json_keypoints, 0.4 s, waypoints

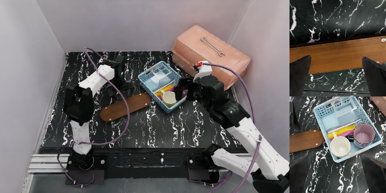R 256 -163 300, 86 29 -42, 26 -96 -14, 86. L 357 138 81, 17 -4 -98, 32 -94 9, 86. Camera -170 15 943, 51 0 -86, 0 -100 0
{"right": {"points": [153.0, -198.4, 349.8, 242.6, -112.3, 307.3, 269.8, -213.8, 292.0]}, "left": {"points": [337.1, 143.2, 199.1, 374.4, 88.4, 85.8, 340.5, 188.6, 76.0]}}

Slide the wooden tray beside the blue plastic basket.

{"left": {"points": [359.4, 142.2, 196.7, 390.3, 96.2, 77.7, 347.9, 193.6, 76.5]}}
